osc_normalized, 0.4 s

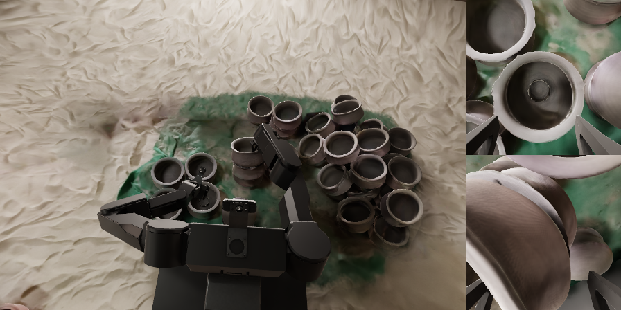R 565 -107 267, -19 16 -97, -77 -64 4, 80. L 370 178 253, 44 -17 -88, -38 -93 -1, 67. Camera -182 18 1498, 52 1 -86, 5 -100 2

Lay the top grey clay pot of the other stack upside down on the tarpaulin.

[0.003, 0.000, 0.003, -0.012, -0.003, 0.006, -0.54, 0.000, 0.000, 0.000, 0.000, 0.000, 0.000, -0.36]
